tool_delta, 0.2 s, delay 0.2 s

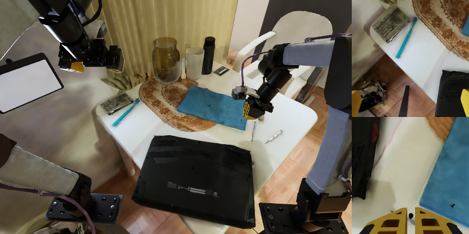R 245 504 458, -43 88 -17, 1 19 98, 3. L -221 278 442, 1 89 45, 100 2 -4, 93. Camera 592, -2 74 67, 100 3 0

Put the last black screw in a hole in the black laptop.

R488440496493533496497 L500500500500500500501
